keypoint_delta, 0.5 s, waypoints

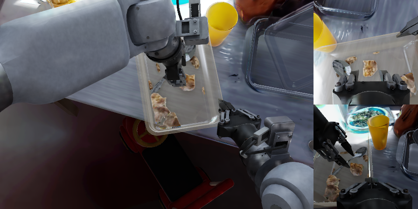R 141 731 178, -22 70 68, 98 16 15, 2. L 61 751 251, 28 96 0, -1 0 -100, 49. Camera 811, 0 97 23, 100 0 0

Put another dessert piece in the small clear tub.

R500500500504501501496499499 L506505496499500504501500495
